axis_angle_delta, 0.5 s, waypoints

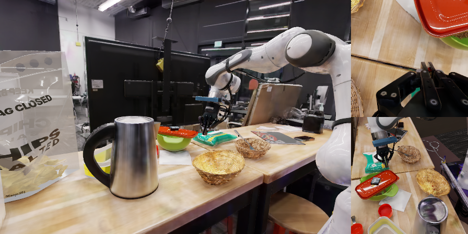R 602 -65 87, -8 42 -91, 99 16 -1, 7. Camera -21 618 323, 78 -60 -17, -61 -79 4

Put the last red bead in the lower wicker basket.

position: -6.8 5.6 2.5; rotation: -0.55 -0.18 0.81 12.4; gripper: 0.0
